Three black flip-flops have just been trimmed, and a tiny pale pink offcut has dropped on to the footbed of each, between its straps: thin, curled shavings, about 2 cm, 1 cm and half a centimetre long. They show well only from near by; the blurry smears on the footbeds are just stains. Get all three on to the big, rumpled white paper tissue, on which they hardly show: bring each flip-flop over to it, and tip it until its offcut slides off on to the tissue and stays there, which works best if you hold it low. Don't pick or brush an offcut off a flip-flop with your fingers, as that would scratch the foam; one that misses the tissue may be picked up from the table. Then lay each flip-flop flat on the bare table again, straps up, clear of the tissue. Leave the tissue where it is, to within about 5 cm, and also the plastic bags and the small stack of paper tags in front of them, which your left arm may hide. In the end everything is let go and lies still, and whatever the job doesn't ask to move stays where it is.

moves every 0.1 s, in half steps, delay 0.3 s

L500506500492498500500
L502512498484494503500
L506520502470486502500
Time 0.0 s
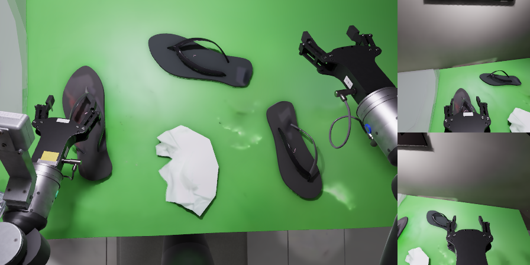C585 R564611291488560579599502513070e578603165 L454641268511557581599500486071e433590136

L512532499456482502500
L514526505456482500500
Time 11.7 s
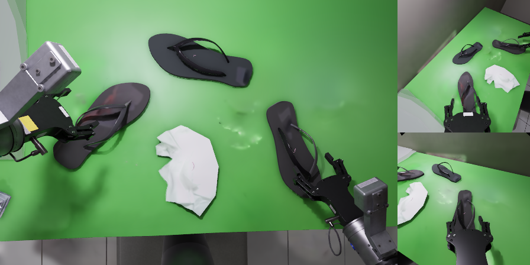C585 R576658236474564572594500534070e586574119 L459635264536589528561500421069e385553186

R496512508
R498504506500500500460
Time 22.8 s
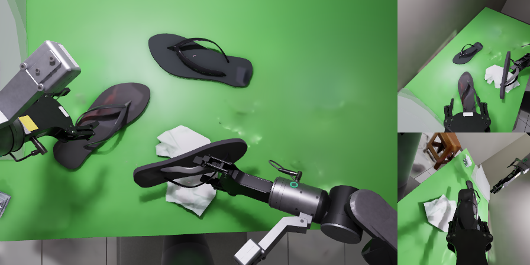C585 R515645234418551526475427564059e617578162 L459635264536589528561500421071e386553186

R592504545456522494490
R607516555454526494490
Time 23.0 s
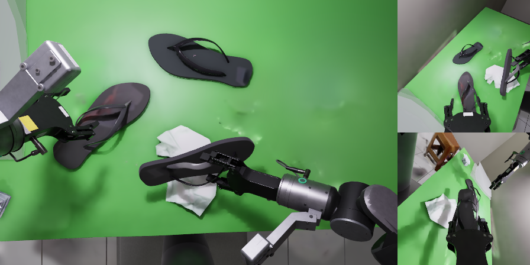C585 R521644236420555523478436574059e620576163 L459635264536589528561500421071e386553186

R611518556454528496490
R615520560456528500490
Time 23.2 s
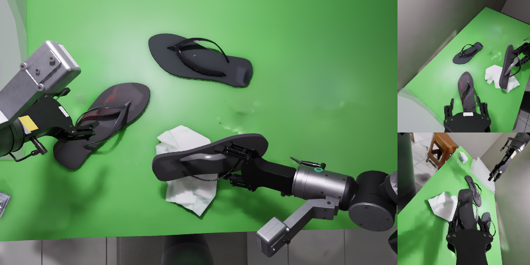C585 R529644240422560519483451585059e622574166 L459635264536589528561500421071e386553186

R617520560458528502490
R609526559466528504490
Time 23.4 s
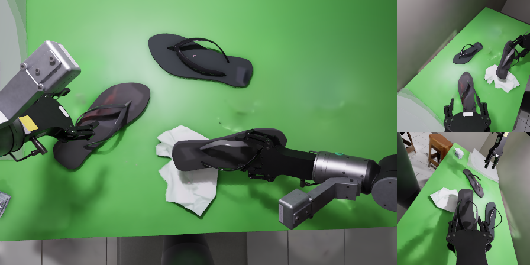C585 R540646244424563515492467594059e623572169 L459635264536589528561500421071e386553186

R595528555474526505490
R572538540482520505490
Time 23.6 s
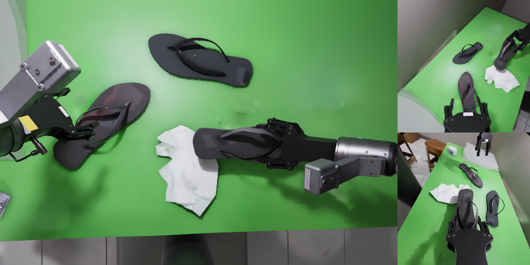C585 R552648249425565512502484599059e623573172 L459635264536589528561500421071e386553186

R556542533488516503490
R533542518492510502490
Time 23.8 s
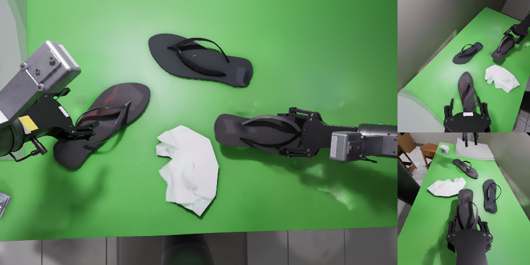C585 R562651254424564512511494599059e622574175 L459635264536589528561500421071e386553186

R519538513498506502490
R506530506
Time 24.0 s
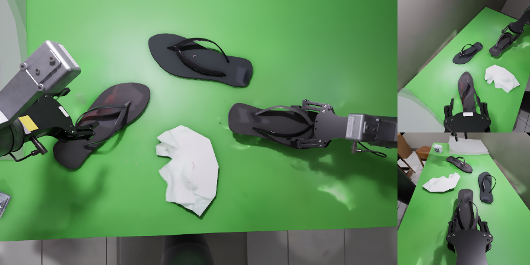C585 R568656258425564514517498599059e620576178 L459635264536589528561500421071e386553186

R500520502e499498516
R498508500498500500514e505492512
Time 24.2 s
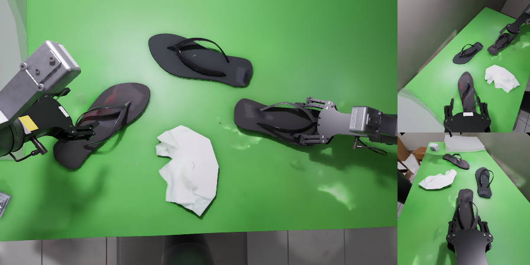C585 R570660259425564516519499598059e618578179 L459635264536589528561500421071e386553186

R504502500498500498513
R504500500500500498510
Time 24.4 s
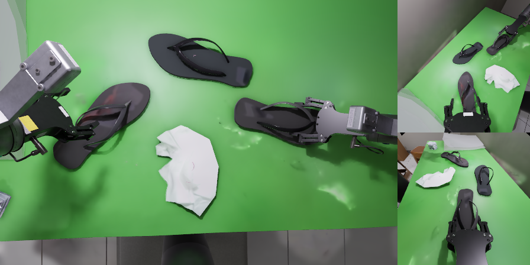C585 R569662259424563516520499598059e618579181 L459635264536589528561500421071e386553186

hold
hold
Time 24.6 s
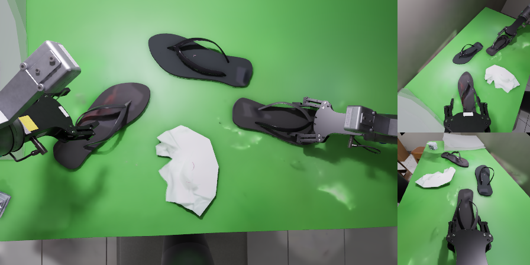C585 R570662260424564515519499598064e618579181 L459635264536589528561500421071e386553186

hold
hold
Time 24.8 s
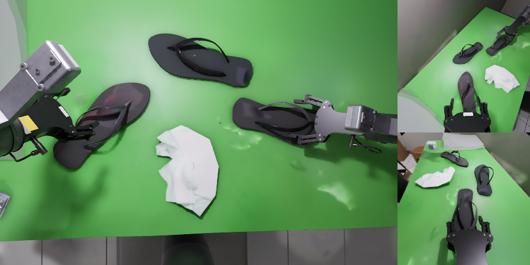C585 R570662260425564516520499598070e618578181 L459635264536589528561500421071e386553186

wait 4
R508488498
R514476497
R512442501
R506416504
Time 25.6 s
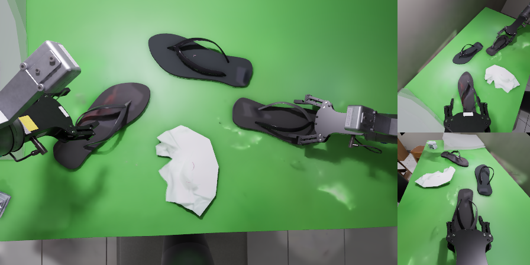C585 R570661259425564515519499598070e619577181 L459635264536589528561500421071e386553186

R483424515500500494500
R461444526497500490500e517472511
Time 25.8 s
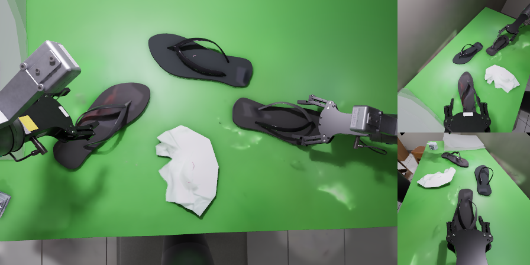C585 R571656259425564515520500598070e621575180 L459635264536589528561500421071e386553186

R426478546499500488500e490508535
R409508563499500484500
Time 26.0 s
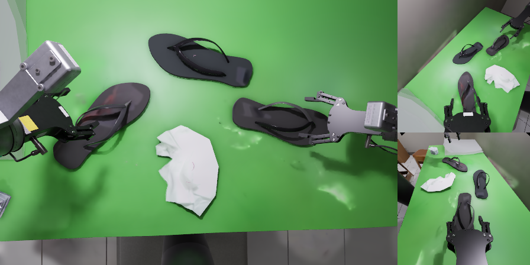C585 R571649260426566515521500598070e624571179 L459635264536589528561500421071e386553186

R385512570499500486500
R380504578501500486500
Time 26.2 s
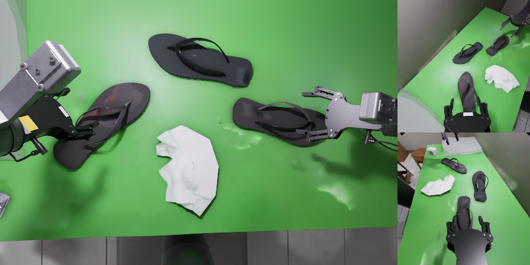C585 R567647263429569515521501598070e624570180 L459635264536589528561500421071e386553186

R376496580499500486500
R376492580499502484500
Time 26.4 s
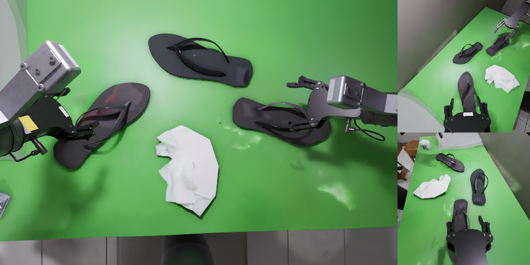C585 R558649269434574514522501598070e620574186 L459635264536589528561500421071e386553186

R378490580499502484500
R380492578497500484500
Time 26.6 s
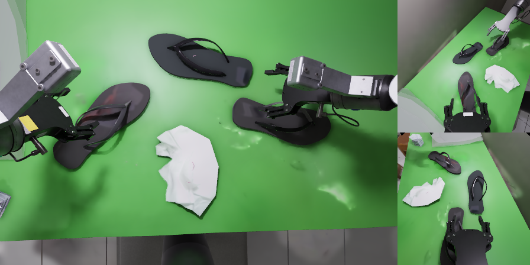C585 R544651278441580513523500597070e612580196 L459635264536589528561500421071e386553186

R397500569497500486500
R411504559499500488500
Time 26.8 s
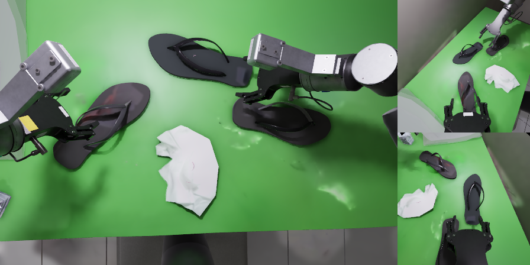C585 R533651285447584513524500597070e603583205 L459635264536589528561500421071e386553186

R442508539500502492500
R459504526500500496500
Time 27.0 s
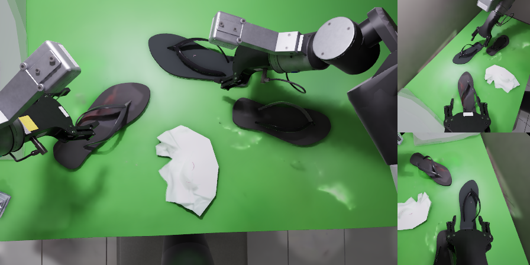C585 R522652292452587512524500597070e593583214 L459635264536589528561500421071e386553186

R485502515
R492498506
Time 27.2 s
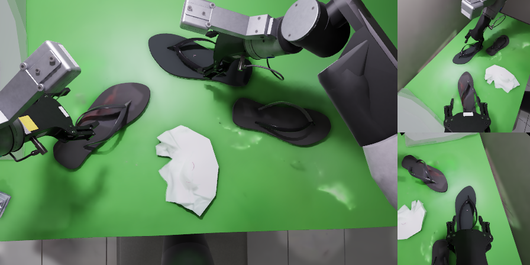C585 R516653296455588512525499597070e587583219 L459635264536589528561500421071e386553186

hold
hold
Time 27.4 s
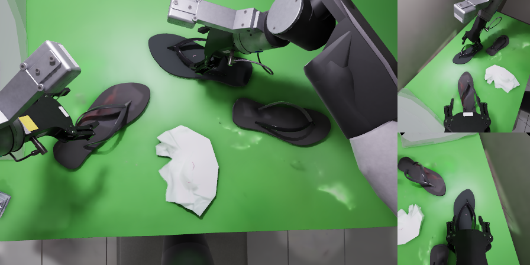C585 R514654297456589512525499597070e584582221 L459635264536589528561500421071e386553186

hold
hold
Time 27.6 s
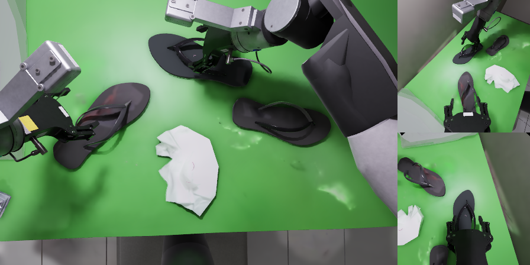C585 R514654298456589512525499597070e583582222 L459635264536589528561500421071e386553186

R498498502
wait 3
R488514503
R480528505
R482542501
R492548500
R498540498
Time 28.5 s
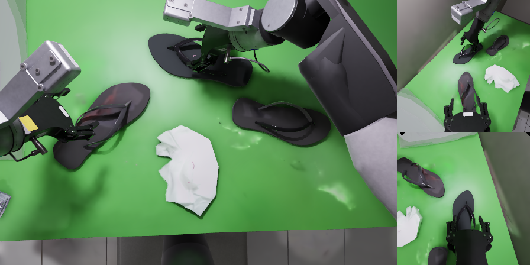C585 R512656298456589512525499597070e581582222 L459635264536589528561500421071e386553186

R500528494
R500514496498502500460
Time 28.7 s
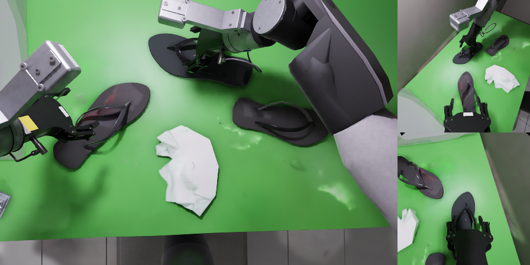C585 R511660299456589513525498597070e578583222 L459635264536589528561500421071e386553186

R502506496498502500460
R502504498500500500460
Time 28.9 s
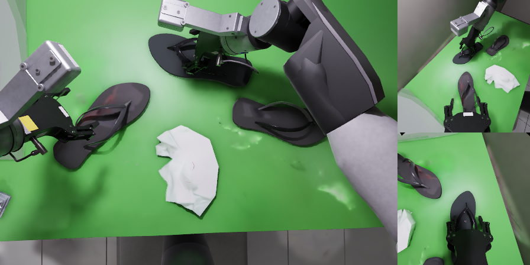C585 R511663299456589513525499597070e577583223 L459635264536589528561500421071e386553186

R502504498500500500460
R502504498500500500460
